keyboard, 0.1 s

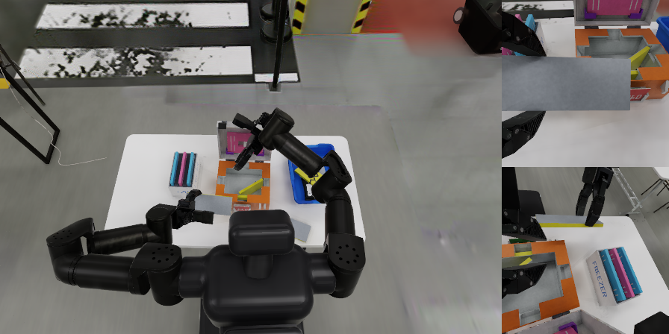R -33 1079 613, -52 81 -25, 16 39 91, 36. L -200 1187 487, 20 80 56, -9 59 -80, 80. Camera 1339, 2 87 49, 100 -2 0

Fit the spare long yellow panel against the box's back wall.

R> a1 s1 x1 L> d14 r6 w15 i5 e1 x41
